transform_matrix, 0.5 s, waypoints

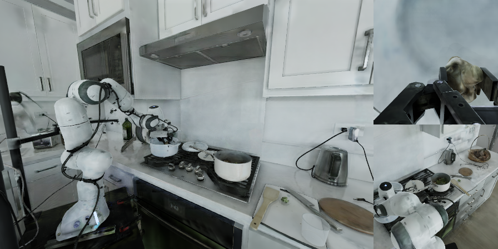R 530 202 114, 37 21 -91, -67 74 -10, 40. Camera 61 -819 459, 54 83 -16, 84 -55 -1
matrix: -0.647 -0.669 0.366 0.530 -0.642 0.737 0.213 0.202 -0.412 -0.097 -0.906 0.114; gripper: 0.040

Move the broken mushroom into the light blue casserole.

matrix: -0.636 -0.677 0.370 0.551 -0.650 0.729 0.216 0.212 -0.416 -0.103 -0.903 0.086
